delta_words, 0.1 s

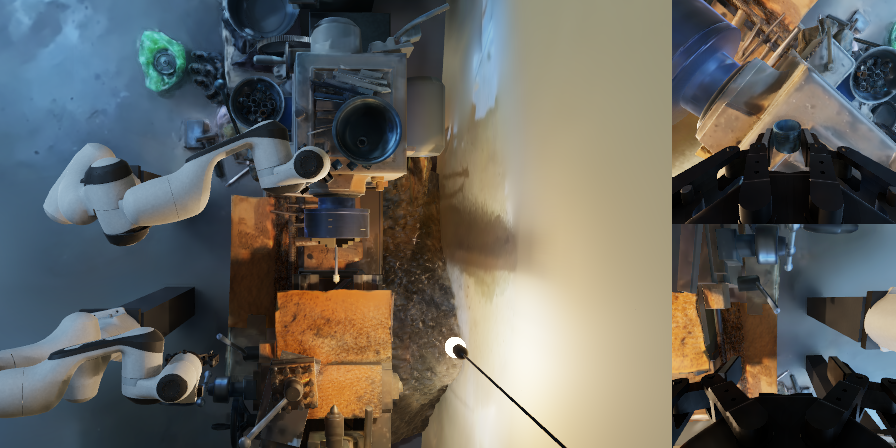R -370 1672 -392, -5 100 1, -100 -5 2, 85. L -6 1646 174, 7 99 11, -64 -4 77, 27. Camera 1981, 3 100 0, 100 -3 0

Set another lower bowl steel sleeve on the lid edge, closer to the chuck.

L right 10 down 2 near 3 tipnear 1 cw 1 tipright 2 close 27
